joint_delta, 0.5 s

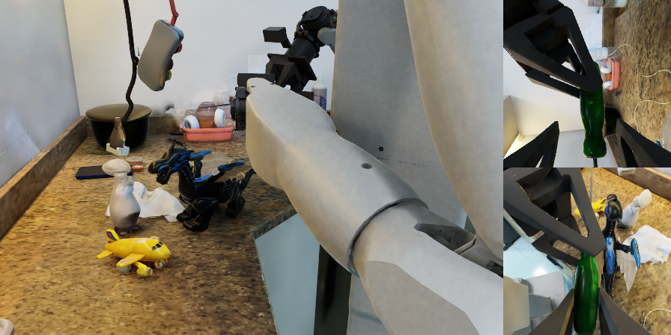R joints 8 -51 18 142 -19 -49 41, 317 -69 257, 20 74 -65, 96 -26 -1, 22. L joints -23 32 -22 -136 -69 -23 18, 329 -25 260, 47 -88 -12, -5 12 -99, 54. Camera -66 717 429, 45 -82 -35, -88 -48 0

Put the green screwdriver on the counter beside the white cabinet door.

R500500501500500501498478 L496500500505491501491446
